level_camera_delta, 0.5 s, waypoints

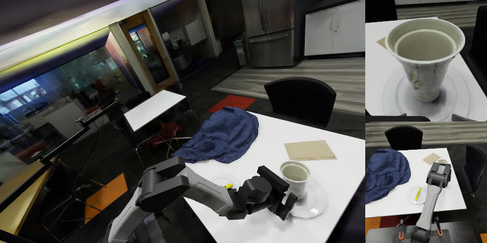R 132 647 300, 80 49 34, 39 0 -92, 72. Camera 692, -21 50 84, 92 39 0

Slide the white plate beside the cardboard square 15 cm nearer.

R510508505501499499499
